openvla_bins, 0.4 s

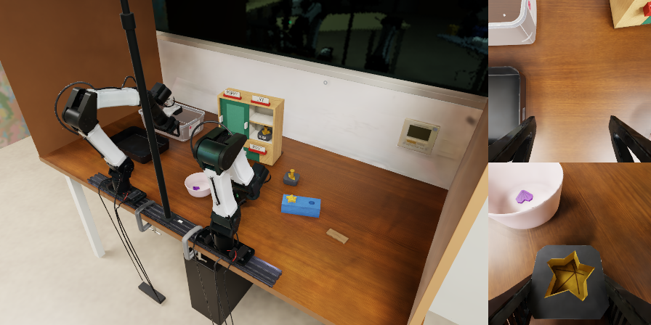R -53 130 1336, -43 17 89, 84 -29 46, 60. L -311 -130 1482, 28 48 83, 82 32 -47, 70. Camera 901, -1 -82 -57

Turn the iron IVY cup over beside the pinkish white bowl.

127 139 136 138 117 125 54 128 128 128 128 128 128 191
